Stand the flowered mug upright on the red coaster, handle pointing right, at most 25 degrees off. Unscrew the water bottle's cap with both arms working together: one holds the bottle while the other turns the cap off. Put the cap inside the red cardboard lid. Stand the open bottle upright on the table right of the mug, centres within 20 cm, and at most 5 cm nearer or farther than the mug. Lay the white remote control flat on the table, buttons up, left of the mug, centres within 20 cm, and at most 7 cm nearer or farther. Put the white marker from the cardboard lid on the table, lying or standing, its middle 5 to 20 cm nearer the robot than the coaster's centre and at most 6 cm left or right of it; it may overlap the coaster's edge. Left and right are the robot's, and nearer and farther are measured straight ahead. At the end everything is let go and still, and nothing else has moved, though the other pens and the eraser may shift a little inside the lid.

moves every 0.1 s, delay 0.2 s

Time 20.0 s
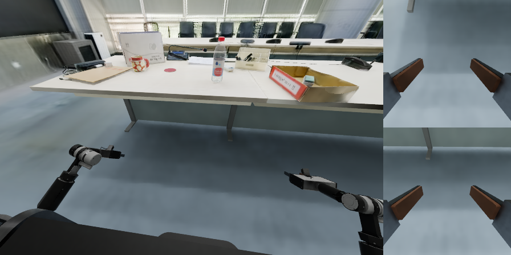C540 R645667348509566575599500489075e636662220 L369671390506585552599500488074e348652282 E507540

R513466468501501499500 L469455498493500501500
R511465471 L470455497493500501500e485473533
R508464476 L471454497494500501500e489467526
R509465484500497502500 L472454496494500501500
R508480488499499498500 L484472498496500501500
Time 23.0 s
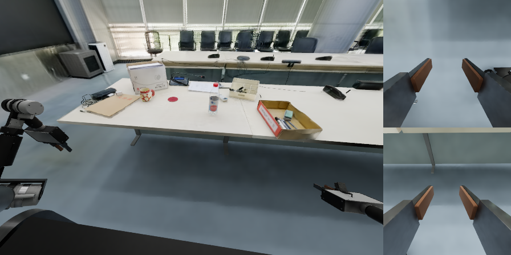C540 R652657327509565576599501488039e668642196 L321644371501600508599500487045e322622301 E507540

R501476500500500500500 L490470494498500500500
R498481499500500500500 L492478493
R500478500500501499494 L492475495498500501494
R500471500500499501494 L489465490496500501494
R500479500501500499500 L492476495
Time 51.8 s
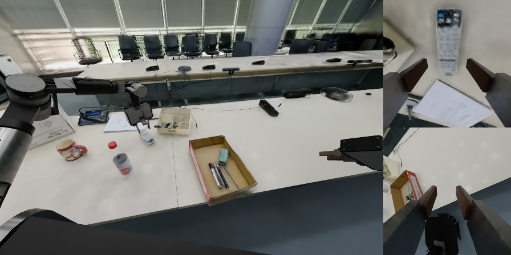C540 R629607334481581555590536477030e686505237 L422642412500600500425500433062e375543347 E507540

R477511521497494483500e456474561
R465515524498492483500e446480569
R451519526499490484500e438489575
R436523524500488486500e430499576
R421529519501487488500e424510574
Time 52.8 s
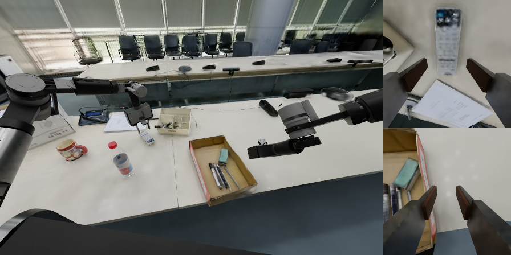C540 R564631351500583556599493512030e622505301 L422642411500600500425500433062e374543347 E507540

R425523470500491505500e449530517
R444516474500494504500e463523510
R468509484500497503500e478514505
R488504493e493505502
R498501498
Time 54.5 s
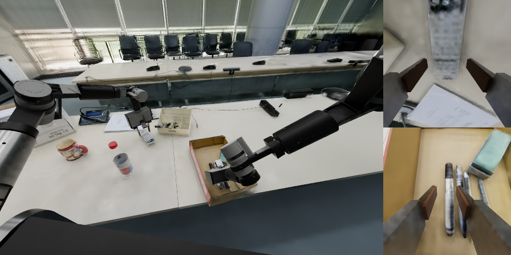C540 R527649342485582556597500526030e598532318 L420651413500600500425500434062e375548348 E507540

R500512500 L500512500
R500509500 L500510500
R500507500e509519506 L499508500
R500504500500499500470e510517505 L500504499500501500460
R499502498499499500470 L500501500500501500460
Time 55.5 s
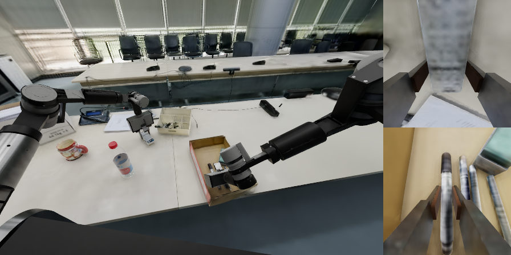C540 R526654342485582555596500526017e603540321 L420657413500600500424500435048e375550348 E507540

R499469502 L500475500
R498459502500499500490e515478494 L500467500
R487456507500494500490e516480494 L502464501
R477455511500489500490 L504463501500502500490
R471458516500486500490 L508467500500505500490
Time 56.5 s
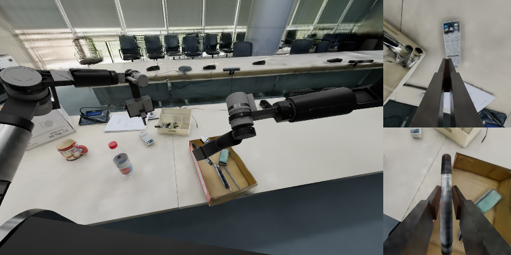C540 R505617352466582546580500560016e610527316 L429627411500600500413500450000e378538346 E507540

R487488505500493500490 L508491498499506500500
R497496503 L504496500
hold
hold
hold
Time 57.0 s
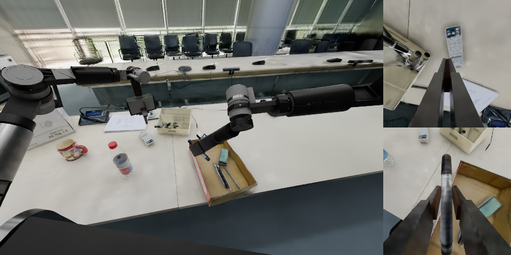C540 R504616352466582546580500560016e610527316 L429626411500600499413500450000e379537346 E507540

L498504499500498500514
L496509497500496500510
L494511496500495500514
L494511496500494500511
L494511496500494500515
L494511496500495500512
L494511496500495500515
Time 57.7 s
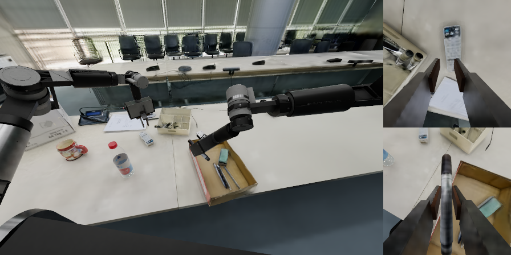C540 R504616352466582546580500560016e610527316 L426633409500600500419500441032e376538345 E507540

L494511496500495500512
L495511497500495500513
L495511497500495500510
L496511497500496500508
L497512498500497500506
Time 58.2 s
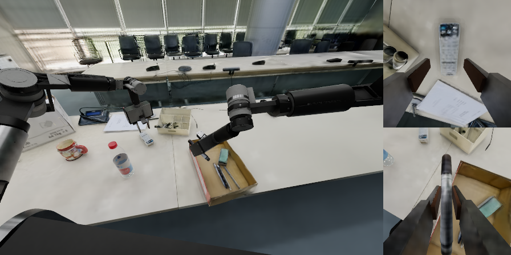C540 R505616352466582546580500560016e610527316 L423639407500600500425500434057e373539345 E507540

L498513498
L499513499
L499513500
L499513500
L500513500
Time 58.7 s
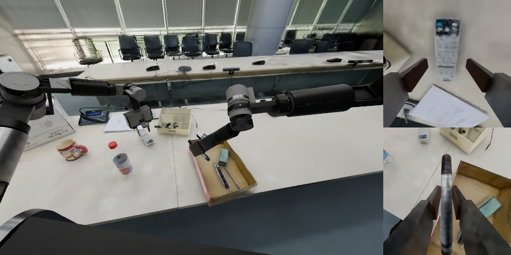C540 R505616352466582546580500560016e610527316 L423645407500600500426500432060e372542346 E507540

L500513500
L500513499
L500513499
L500512500
L500512500
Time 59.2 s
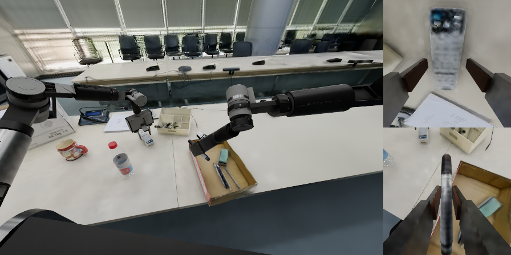C540 R505616352466582546580500560016e610527316 L423653407500600500427500432060e373546347 E507540

L500510500
L500508500
L500504500500500500460
L500501500500500500460
L500500500500500500460
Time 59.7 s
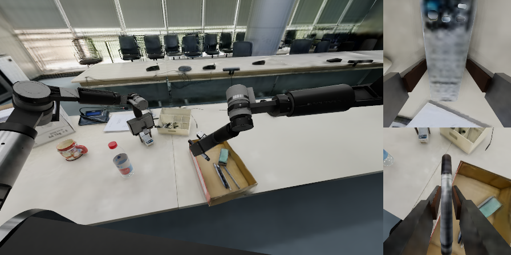C540 R505616352466582546580500560016e610527316 L423657407500600500427500432048e373548348 E507540

L500500500500500500460
L500500500500500500460
L499491500
L500483500
L501471500
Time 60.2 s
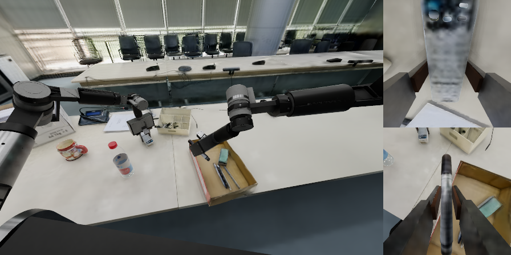C540 R505616352466582546580500560016e610527316 L422656407500600500427500432048e373547347 E507540

L500462500
L506455501501503500490
L512451501501507500490
L521457501501512500490
L528464500500516499490
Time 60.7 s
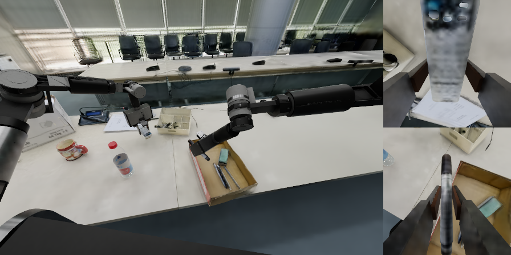C540 R505616352466582546580500560016e610527316 L426633406500600500421500438048e375537345 E507540

L530468500500517499490
L530470500501516500490
L530471500500516500490
L530471500500517500490
L527474500501515500490
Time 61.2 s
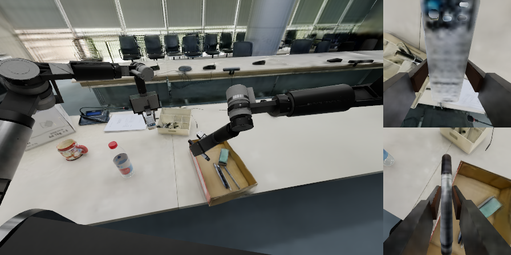C540 R505616352466582546580500560016e610527316 L440617406500600500407500464048e385532344 E507540

L524476500500513500490
L518482499500510500490
L514488500500507500490
L507493500500504500490
L502499500
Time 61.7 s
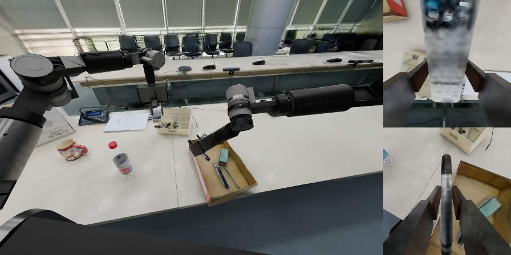C540 R505616352466582546580500560016e610527316 L452606406500600500401500487048e396530344 E507540

hold
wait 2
R495494503500497500490
R489488507500495500490
R481480512500491500490
R475474516500488500490
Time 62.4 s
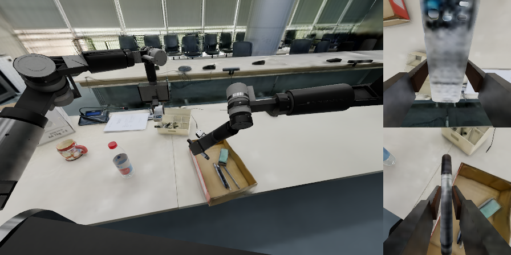C540 R501613355463582543576500565016e609529317 L452606406500600500401500487048e397530343 E507540

R471469519500487500490
R467466521500485500490
R469469520499486501490
R472472517499487501490
R479480512500490500490
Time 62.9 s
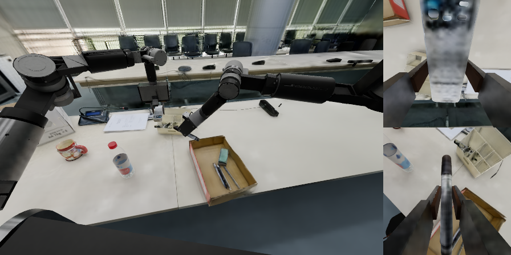C540 R487597364454582533557499582016e603533318 L452606406500600500401500487048e397530343 E507540

R485486508500494500490
R493493504
R498498500
hold
hold
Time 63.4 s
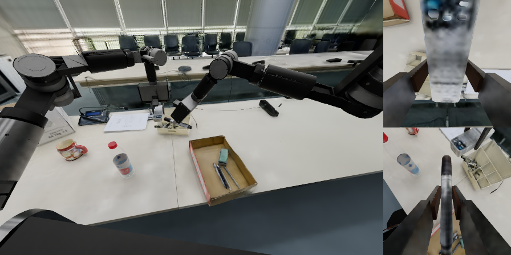C540 R480591368451582528548500588016e595536319 L452606406500600500401500487048e396530343 E507540

B501505503
B500510505
B500514507
B500518509
B501519510
B501520510
B501520511
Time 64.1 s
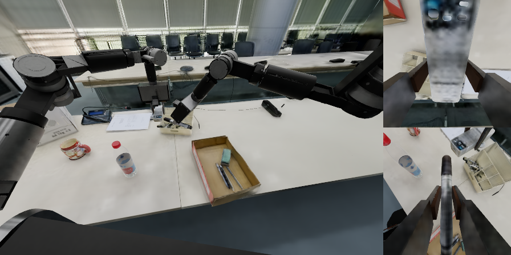C540 R480591368451582528548500588016e596536319 L452606406500600500401500487048e397530343 E507540

B501520510
B501520510
B501520511
B501520510
B501520511
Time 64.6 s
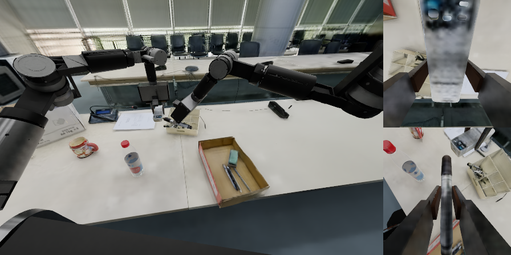C540 R480591368451582528548500588016e596536319 L452606406500600500401500487048e397530343 E507540

B501520511
B501520511
B501520511
B501520510
B501520510
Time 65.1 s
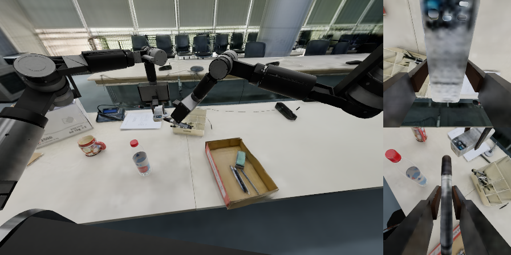C540 R480591368451582528548500588016e596536319 L452606406500600500401500487048e397530343 E507540

B501520510
B501520510
B501520511
B501520511
B501519511
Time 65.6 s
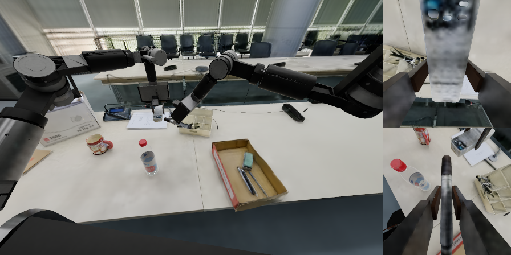C540 R480591368451582528548500588016e596536319 L452606406500600500401500487048e397530343 E507540

B501519510
B501519510
B501520510
B501520510
B501520511
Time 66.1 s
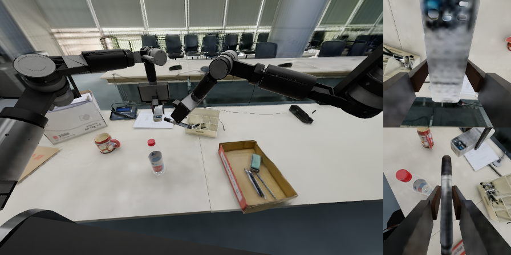C540 R480591368451582528548500588016e596536319 L452606406500600500401500487048e397530343 E507540

B501520511
B501520511
B501520511
B501520510
B501520510
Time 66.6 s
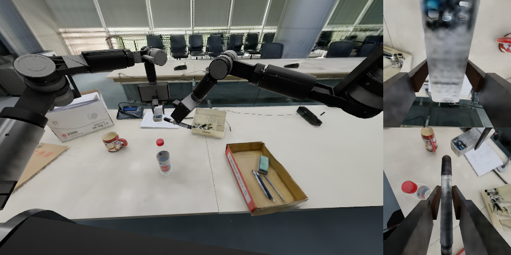C540 R480591368451582528548500588016e596536319 L452606406500600500401500487048e397530343 E507540

B501520510
B501520510
B501519511
B501519511
B501519511
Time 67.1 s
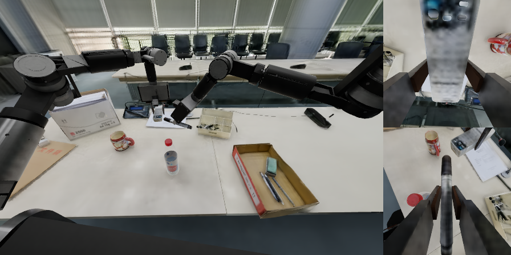C540 R480591368451582528548500588016e596536319 L452606406500600500401500487048e397530343 E507540

B501520511
B502520510
B502520510
B501520510
B501520511
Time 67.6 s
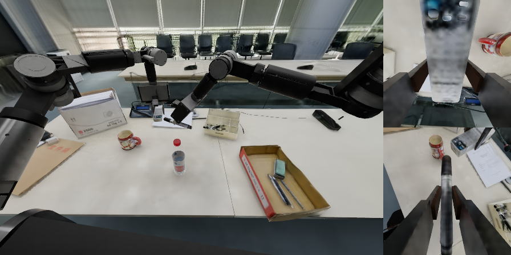C540 R480591368451582528548500588016e596536319 L452606406500600500401500487048e397530343 E507540

B501520511
B501520510
B501520511
B501519510
B501519510
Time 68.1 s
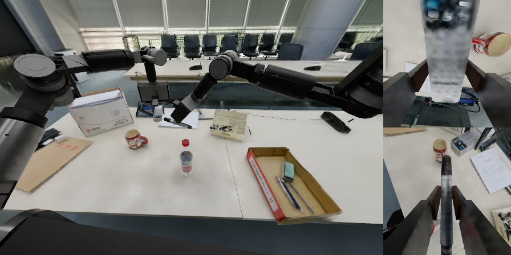C540 R480591368451582528548500588016e596536319 L452606406500600500401500487048e397530343 E507540

B501519511
B501519510
B501520510
B501520510
B501520510
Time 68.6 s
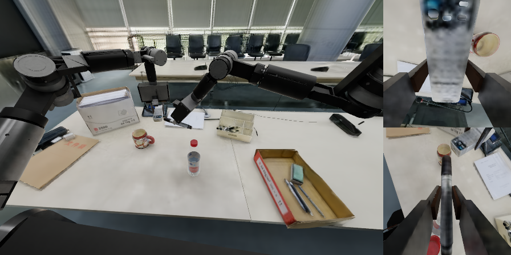C540 R480591368451582528548500588016e596536319 L452606406500600500401500487048e397530343 E507540

B501520511
B501520511
B501519511
B502519511
B502519510
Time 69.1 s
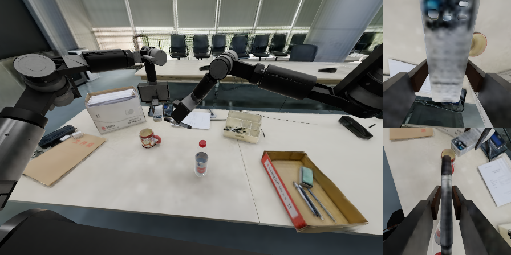C540 R480591368451582528548500588016e596536319 L452606406500600500401500487048e397530344 E507540

B502519510
B501520511
B501520510
B501520511
B501520511
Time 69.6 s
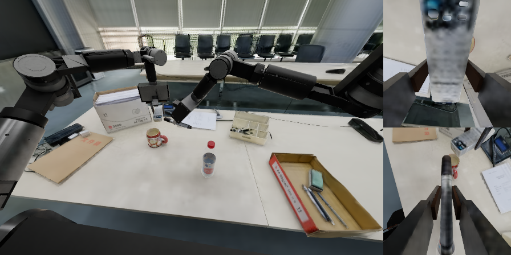C540 R480591368451582528548500588016e596536319 L452606406500600500401500487048e397530343 E507540

B501520510
B501519510
B501519510
B501519511
B500519511
